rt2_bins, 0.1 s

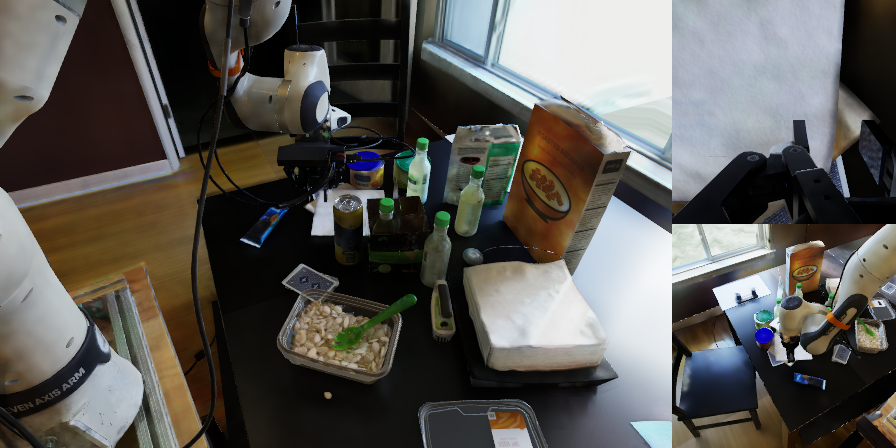R 520 314 34, 0 0 -100, -82 58 0, 35. Camera 157 -404 635, 38 66 -65, 85 -53 -4

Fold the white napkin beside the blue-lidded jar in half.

0 128 128 127 128 128 128 149
